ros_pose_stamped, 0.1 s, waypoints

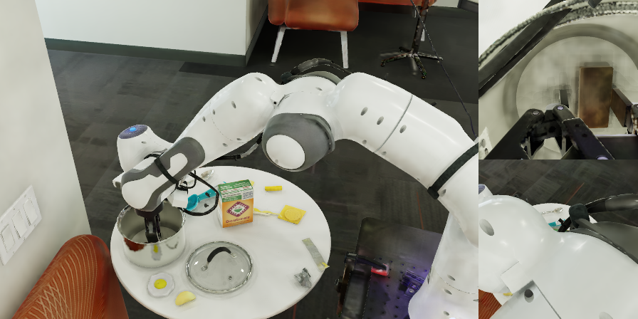R 704 -98 21, -8 1 -100, -45 89 5, 49. Camera 188 701 973, 27 -76 -59, -94 -33 0
pose: {position: {x: 0.7044, y: -0.0984, z: 0.0209}, orientation: {x: 0.235, y: -0.971, z: -0.016, w: 0.039}}
gripper: {position: 0.0487}

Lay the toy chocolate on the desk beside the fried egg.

pose: {position: {x: 0.7024, y: -0.0919, z: 0.0187}, orientation: {x: 0.246, y: -0.969, z: -0.029, w: 0.022}}
gripper: {position: 0.0488}
